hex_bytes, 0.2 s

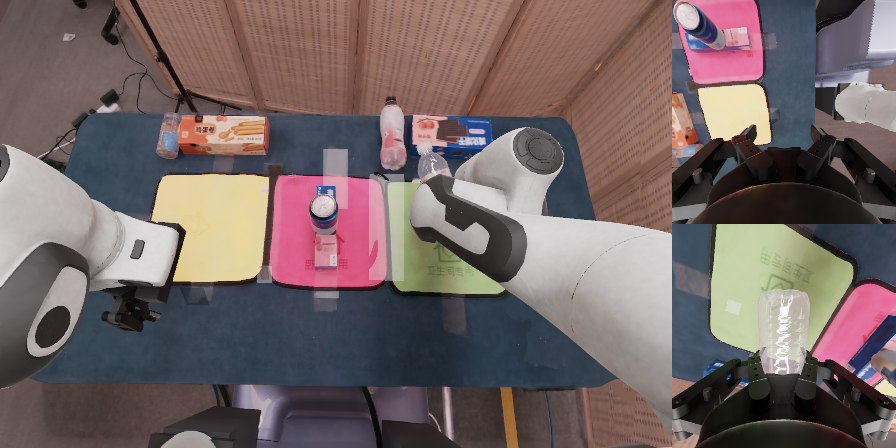R 241 719 314, -7 98 20, -94 0 -33, 50. L -269 546 101, -1 100 -5, -9 -5 -99, 85. Camera 842, 0 94 34, 100 0 0

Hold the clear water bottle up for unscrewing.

7F97FD8067F97FB7FD6A8800800800800800800005
